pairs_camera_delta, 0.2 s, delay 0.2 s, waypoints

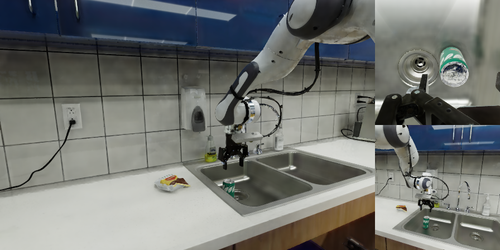R 213 200 873, 2 99 15, -92 8 -39, 88. Camera 373, -3 -99 -13

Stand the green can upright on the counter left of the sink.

position x=+3 y=+15 z=+22 rotation rx=-0.7 ry=-0.7 rz=-1.0
